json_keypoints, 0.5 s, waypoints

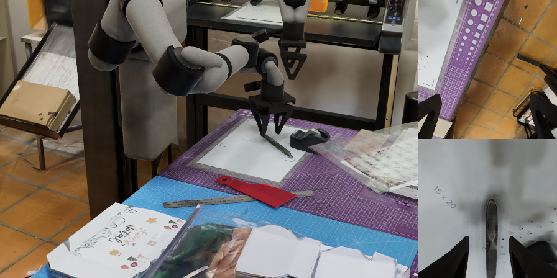R 350 24 35, -1 0 -100, 69 72 -1, 40. L 348 215 134, -1 0 -100, -32 95 0, 89. Base. Camera 750 -1468 738, -32 85 -43, 94 35 0
{"right": {"points": [350.9, 24.0, 154.6, 329.1, 2.2, 34.8, 370.8, 45.6, 34.5]}, "left": {"points": [349.4, 215.4, 254.1, 330.9, 267.0, 134.2, 365.4, 163.3, 134.1]}, "base": [0.0, 0.0, 0.000]}

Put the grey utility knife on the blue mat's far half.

{"right": {"points": [350.1, 26.7, 156.0, 329.4, 5.2, 36.0, 370.2, 48.8, 36.0]}, "left": {"points": [349.6, 214.7, 254.0, 331.3, 266.4, 134.1, 365.5, 162.6, 133.9]}}
